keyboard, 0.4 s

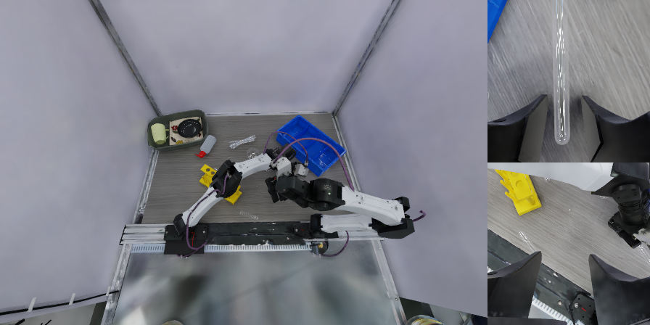R 109 709 295, -40 64 66, 85 0 53, 59. L 236 946 440, 69 69 -22, -38 9 -92, 40. Camera 966, -2 87 50, 100 3 0

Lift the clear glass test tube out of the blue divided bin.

R> x1 L> x40
